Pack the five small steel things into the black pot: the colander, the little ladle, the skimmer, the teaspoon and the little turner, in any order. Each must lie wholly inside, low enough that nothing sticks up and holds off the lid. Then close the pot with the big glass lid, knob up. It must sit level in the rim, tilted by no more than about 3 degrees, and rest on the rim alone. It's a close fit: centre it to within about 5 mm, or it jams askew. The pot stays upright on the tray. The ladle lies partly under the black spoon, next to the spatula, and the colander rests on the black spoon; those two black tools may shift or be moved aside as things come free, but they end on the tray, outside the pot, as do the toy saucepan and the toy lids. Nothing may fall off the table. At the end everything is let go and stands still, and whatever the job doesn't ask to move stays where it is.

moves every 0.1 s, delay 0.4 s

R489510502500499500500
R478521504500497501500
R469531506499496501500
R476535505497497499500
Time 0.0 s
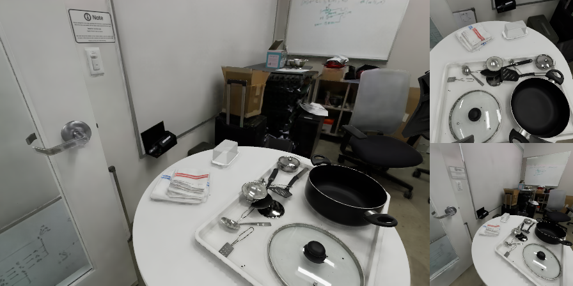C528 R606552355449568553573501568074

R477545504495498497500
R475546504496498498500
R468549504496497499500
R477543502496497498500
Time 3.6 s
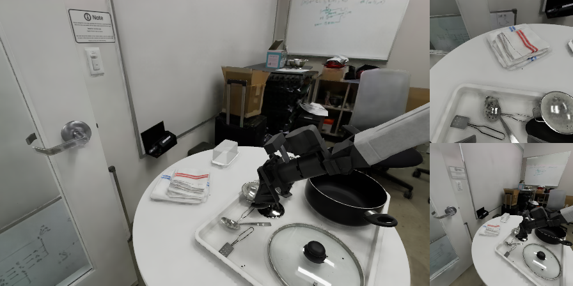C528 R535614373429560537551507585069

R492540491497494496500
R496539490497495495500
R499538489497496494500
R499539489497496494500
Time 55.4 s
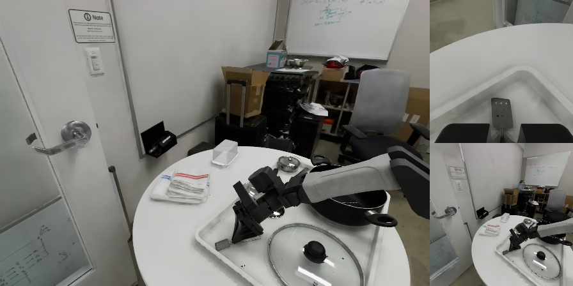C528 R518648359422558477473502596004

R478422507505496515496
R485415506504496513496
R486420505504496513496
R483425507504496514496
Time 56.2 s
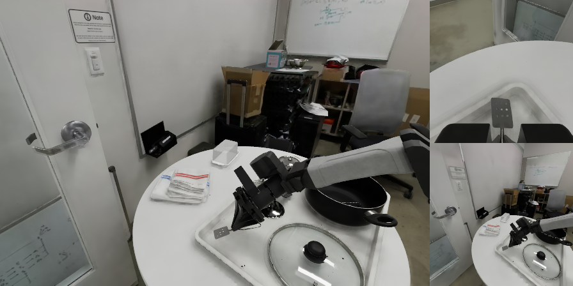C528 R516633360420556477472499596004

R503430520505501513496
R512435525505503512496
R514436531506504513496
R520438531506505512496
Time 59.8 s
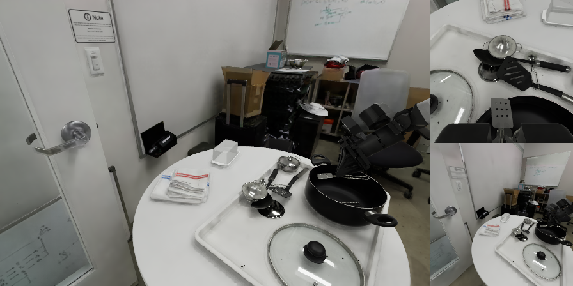C528 R604609393430569515528507596004

R509469517509502503496
R508468518510501504496
R508468519510502504496
R509469519510502504496
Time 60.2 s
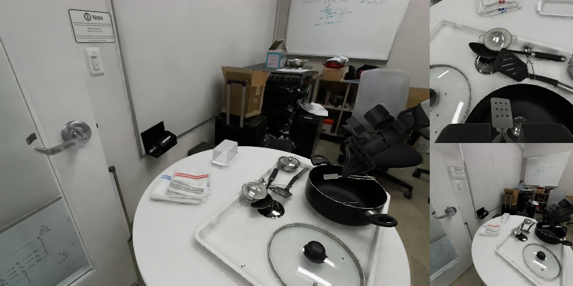C528 R609610393432571516531509595004

R506469518510501504496
R503469517510500504496
R501469516510500504496
R500469516510500504496
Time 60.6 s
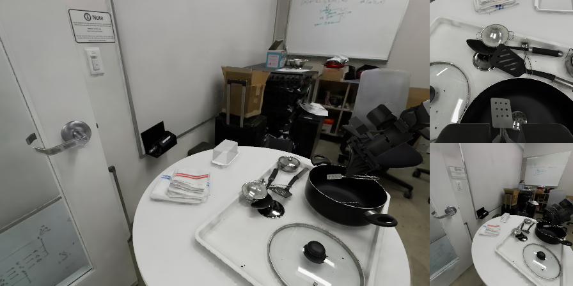C528 R612610394433572516533509594004

R499468517510500504496
R499468517511500505496
R499470517510500504496
R498478514508500504496
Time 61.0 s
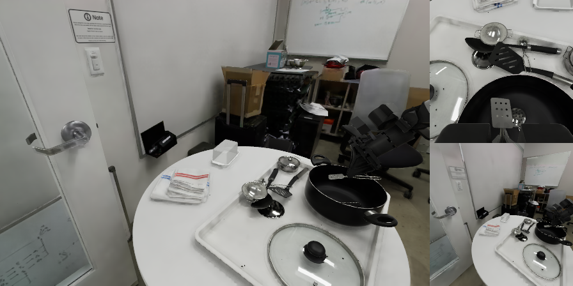C528 R613611394433573516533510594004

R496489509505500503496
R495497506503499502496
R495498504
R496499502
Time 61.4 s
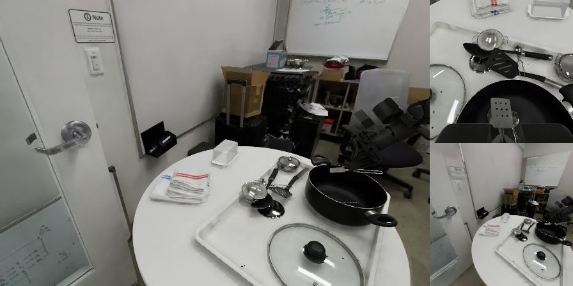C528 R614605396432571521534505594004

R496499501
R497500501
R497500500
hold
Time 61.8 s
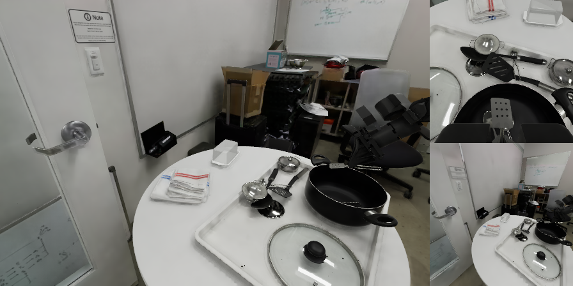C528 R614603398432569523534502594004

hold
hold
hold
hold
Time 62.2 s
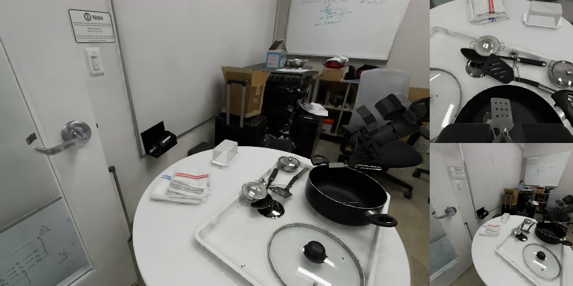C528 R614602398431569523534502594004

R501503499
R501503499
R501503499
R500503499
R500503499
R500503499
R500517499
R500532499
R501546497
R502558492497500499496
R503549489496500499496
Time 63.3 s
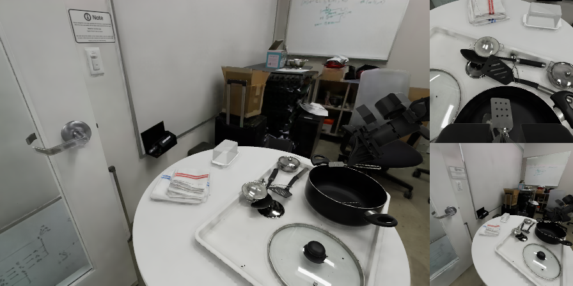C528 R614602399431568524534501594004

R503547491
R502544494
R502538495
R503541491
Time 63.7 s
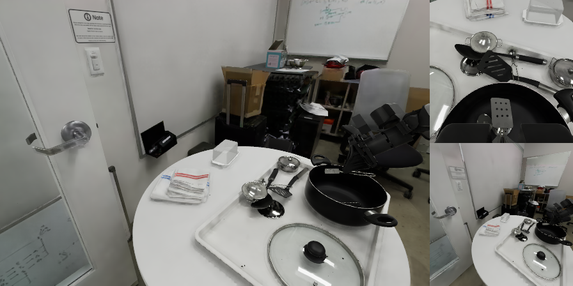C528 R613612400431568524534501594004

R503539490
R502537491
R503531490
R503527488
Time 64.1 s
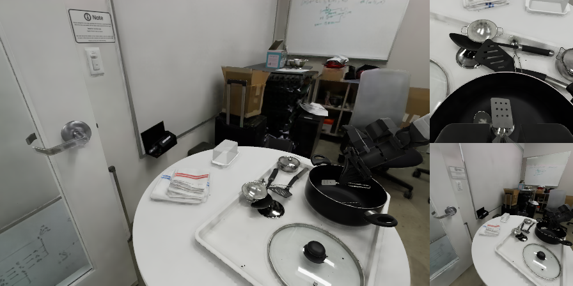C528 R613623400431568524534501594004

R503524489
R503524488
R504524487497500499496
R505524485496500499496
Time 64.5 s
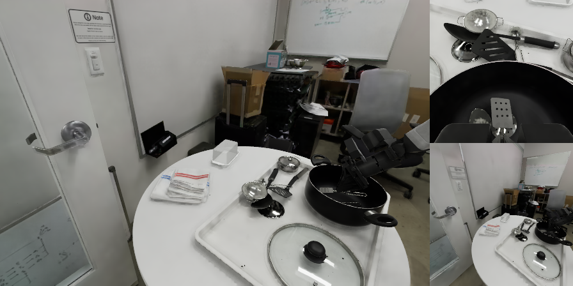C528 R613631400431568524534501594004

R505522485496500499496
R504521485496500499496
R504522485496500499496
R504520485496500499496
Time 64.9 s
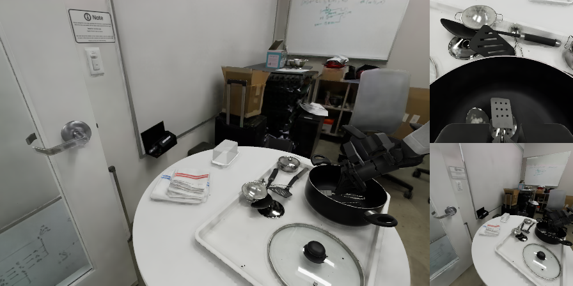C528 R613635400430567525534499594004

R505518485496500499523
R504515485496500499523
R504513485496500499520
R504513485496500499500
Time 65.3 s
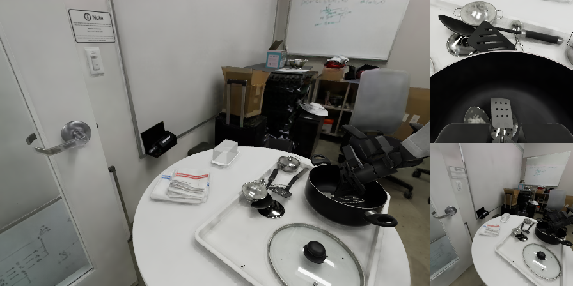C528 R613638400430567525534499594004

R505514484496500499500
R504512486496500499500
R502508491497500499500
R500503497
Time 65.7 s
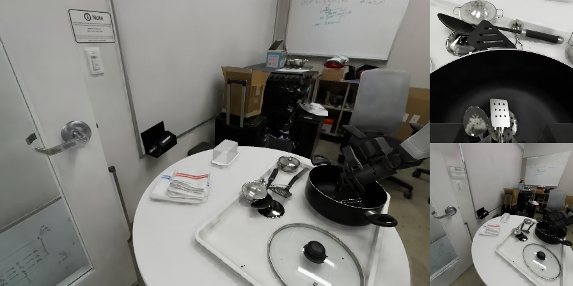C528 R613638400430567526533499594028

hold
hold
hold
R501483501
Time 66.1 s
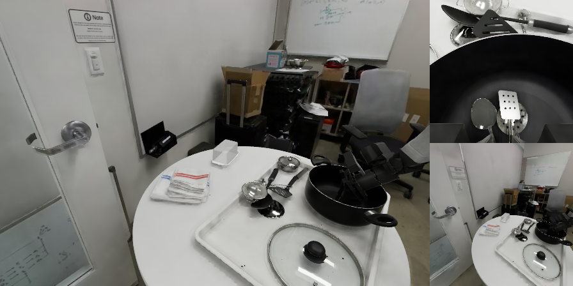C528 R614642396431568523533502594027

R500468501
R500445500
R499422502
R493411506503499500500
R488413505503499500500
R477440500505494495500
R466461497508489491500
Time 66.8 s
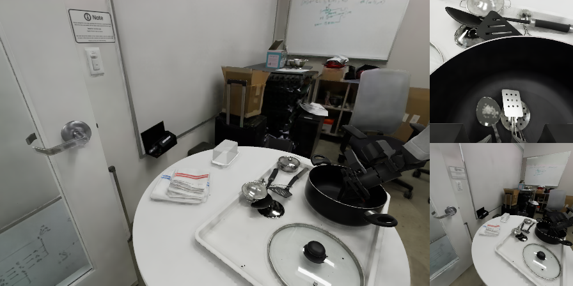C528 R614637395431569521533504594027

R458479495510486488500
R458486498512486487500
R470488505512490489500
R473496509512492490500
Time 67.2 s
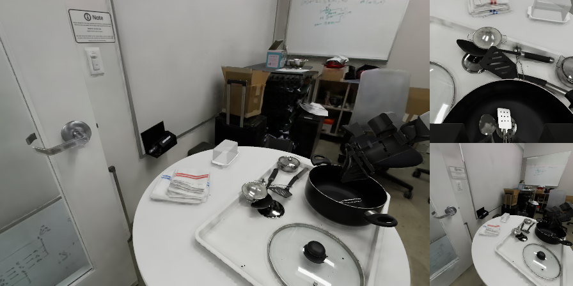C528 R610616398430567523530498595027

R472506507511492489500
R469512506510492488500
R465513504510492488500
R462510504510492489500
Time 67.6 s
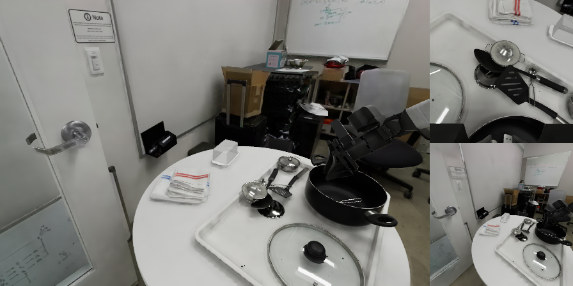C528 R594611395431570519512486598027

R462509506510493490500
R476506508508496492500
R477507507507497492500
R475510506507496492500
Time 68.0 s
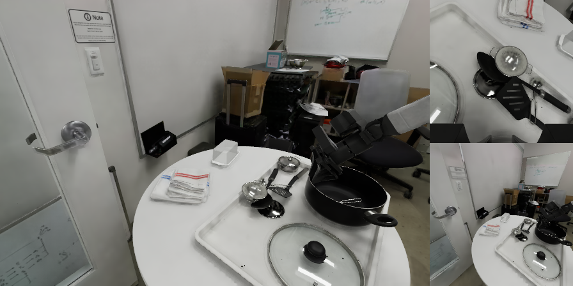C528 R582616395435574518501477597027

R466512507509495491500
R474509504507496492500
R473510500507495492500
R476510502507495491500
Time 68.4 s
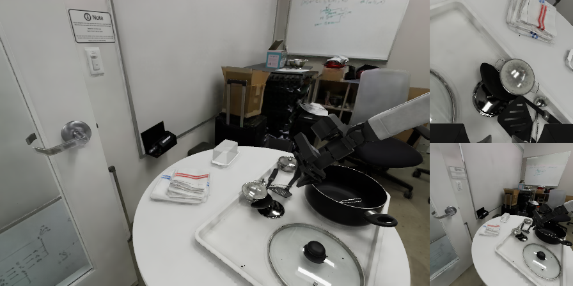C528 R571619395437575518492471595027

R475510506508495492500
R479510505507496492500
R488508502505497492500
R493508502503499494500
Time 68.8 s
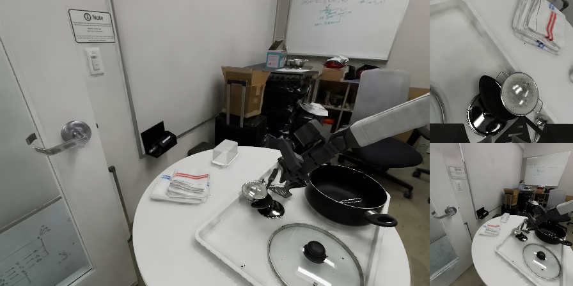C528 R560623395438577518483465592027

R496508503502501495500
R497508504502502495500
R496508503502502496500
R495506501501501496500
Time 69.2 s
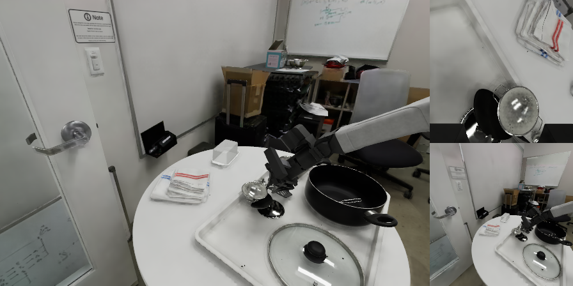C528 R552627396440578518477461589027

R495506501501501497500
R495505502501502497500
R496504502501502497500
R497502502501502497500
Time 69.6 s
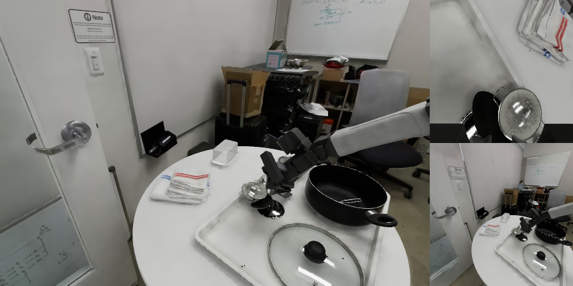C528 R550630396441579519476461589027

R499501501501502497500
R501499501501502497500
R501499501501502497500
R501499502501502497500
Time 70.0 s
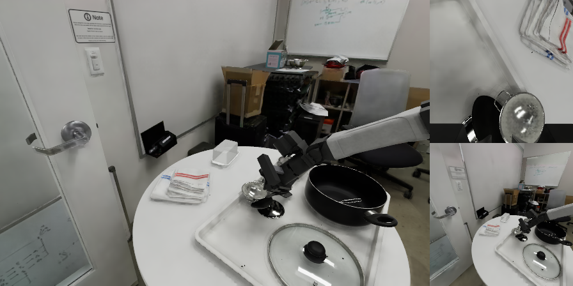C528 R549632397441579519475460588027

R501499501501502497500
R501499501501502498500
hold
hold
hold
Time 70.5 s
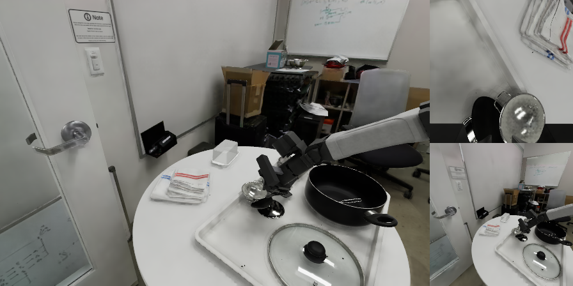C528 R548632397442579519475460588027

hold
hold
hold
R494506501
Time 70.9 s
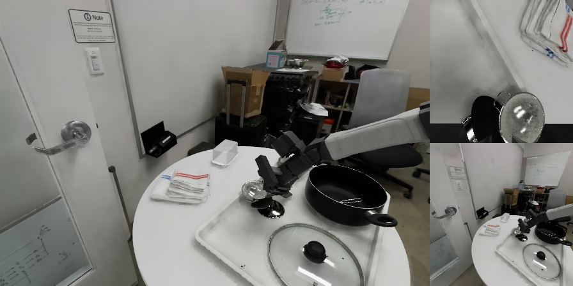C528 R549632397444580520475460588027

R491511502
R490514502
R493516499
R495514498
R495511499
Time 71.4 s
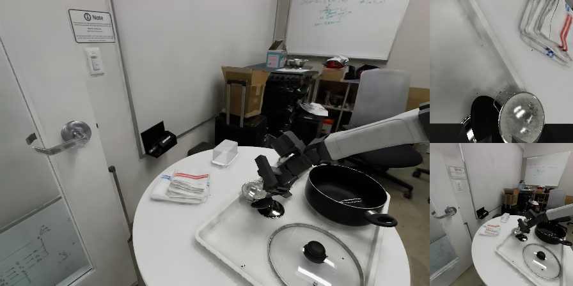C528 R548632397443580521476460588027

R497506499
R497505499
R497506500
R496508500
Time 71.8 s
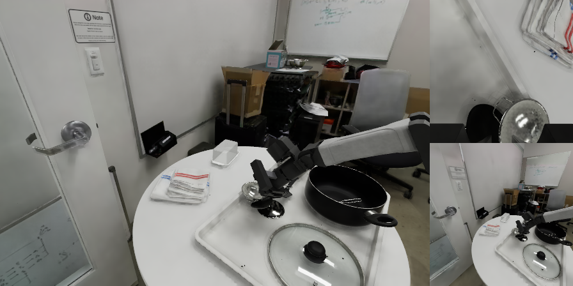C528 R545637398443580521476460588027

R496510500
R498508498
R500506498
R500502497
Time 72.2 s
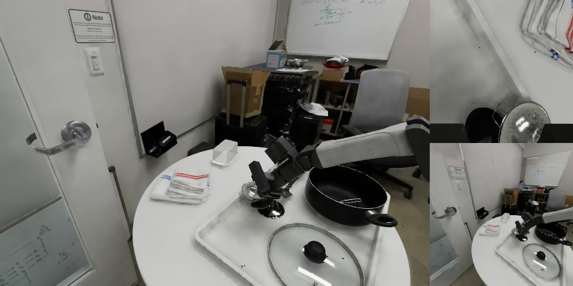C528 R544638399443579521476459588027

hold
hold
hold
R500500499500500499473
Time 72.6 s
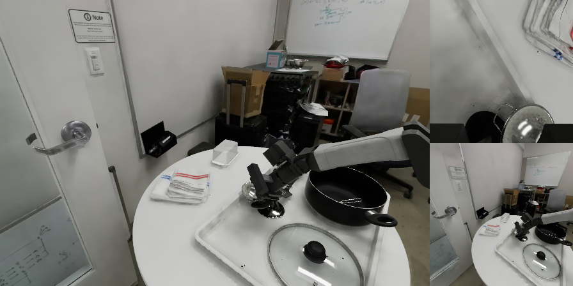C528 R543641399443580521476460588027

R500500499500500499473
R500500500500500500487
hold
hold
hold
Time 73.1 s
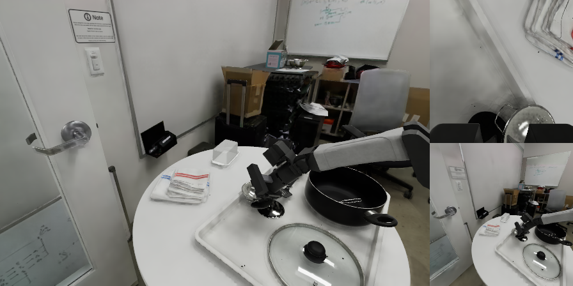C528 R543641398444580521476460588009

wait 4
R499493501
R499485502
R499470502
R498454503
R502437503
R504420505
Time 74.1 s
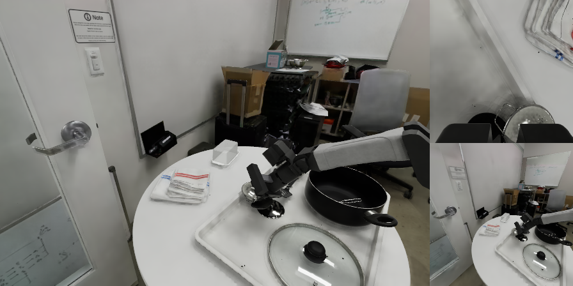C528 R543640398444580521476460588004

R500423507503500503497
R514420509504501504497
R532425510504503504497
R545436510503504503497
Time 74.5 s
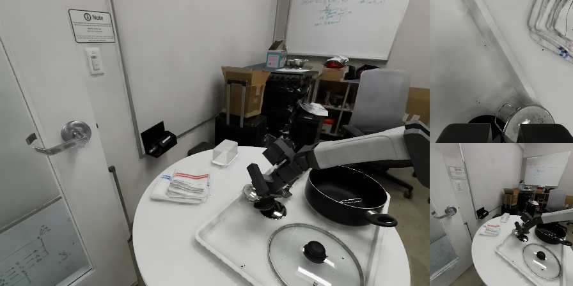C528 R545639397447583518474464590004

R542439518505504506497
R533440522508503508497
R529443519508501508497
R528444515508500508497
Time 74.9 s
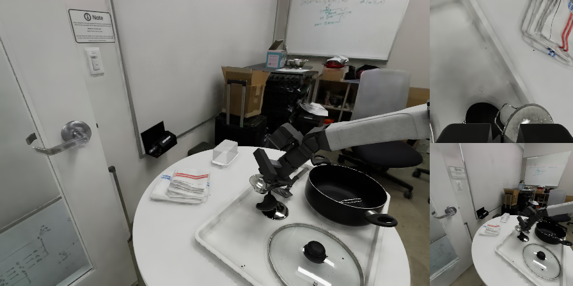C528 R552625394449585517475467591004

R528446514508499508497
R531450514508500509497
R533453515508500509497
R533456514508500508497
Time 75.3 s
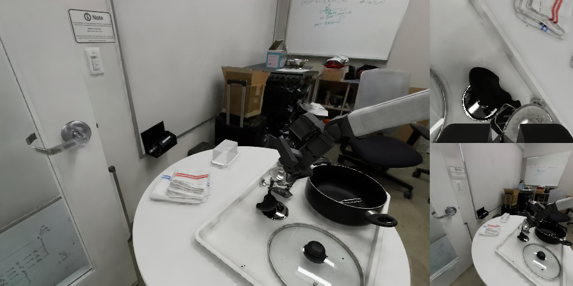C528 R568619397452586520481468593004

R533460514508499508497
R533463513508499508497
R533466512508499507497
R534468513508499507497
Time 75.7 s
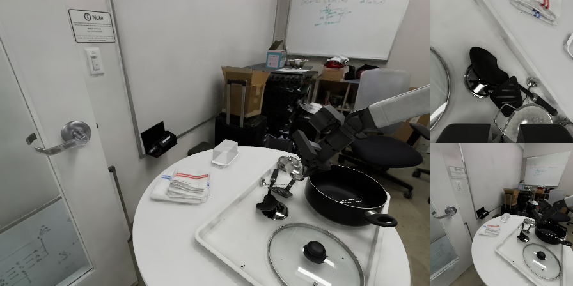C528 R581614398453585522486468594004

R534470513509499507497
R531470513509499507497
R520470512509498507497
R514469512509497507497
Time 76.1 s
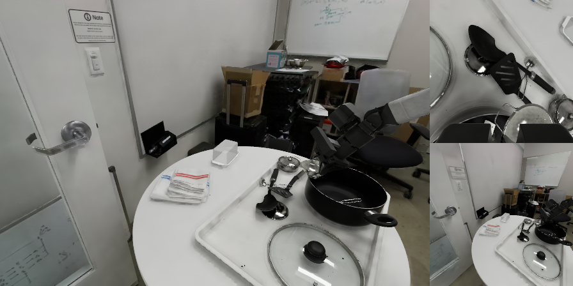C528 R595612400454585524490468594004

R510469511510496507497
R511470509509497506497
R511470510509497506497
R508470511509497506497
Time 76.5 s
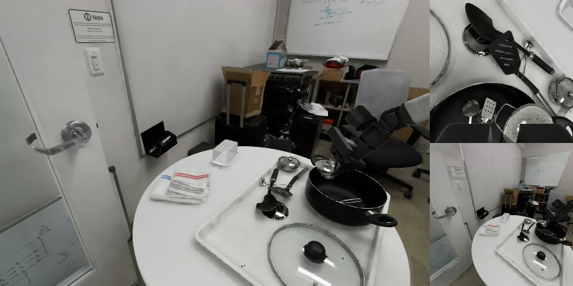C528 R608613401454585525494468595004

R505471510509497506497
R503471509509497505497
R503471509508497505497
R504471509508497505497
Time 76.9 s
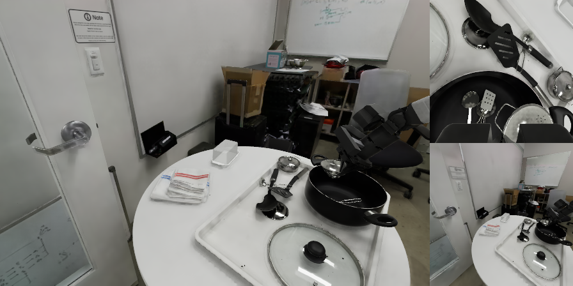C528 R613613401454585526495468594004

R505471509508498505497
R503471508508497505497
R499471507508497505497
R496471507508497505497
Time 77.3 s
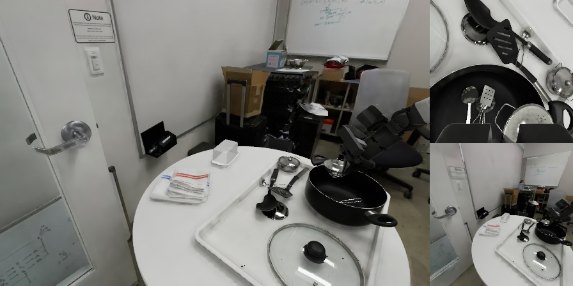C528 R616613402454584527495467594004

R495471506508497505497
R496471507508497505497
R495471507508497505497
R496473508508497505497
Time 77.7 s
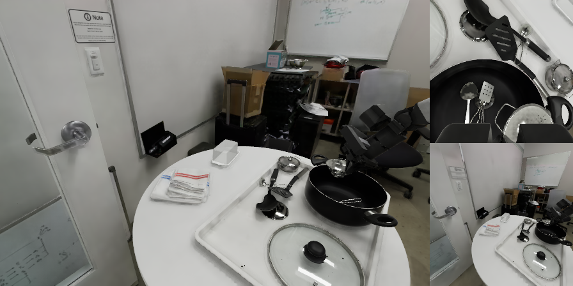C528 R618613402454584527496467594004

R497480507506498504497
R499491504503499502497
hold
R501505497
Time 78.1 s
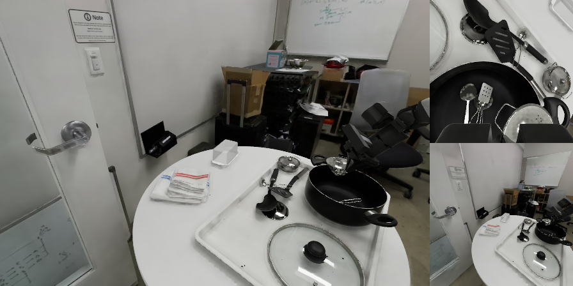C528 R617610402451583529495464593004

R501505497
R501505497
R501505497
R501505497
